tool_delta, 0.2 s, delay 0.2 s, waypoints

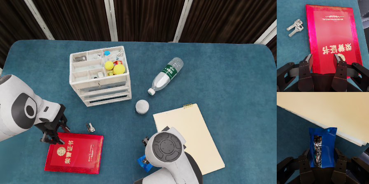R 72 786 43, 0 100 0, 64 0 -77, 49. L -299 803 121, 29 89 -34, -20 -29 -94, 45. Camera 857, 1 93 36, 100 -1 0

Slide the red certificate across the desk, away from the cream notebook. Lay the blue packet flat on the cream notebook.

R529511500500500502499 L501501498500501500501
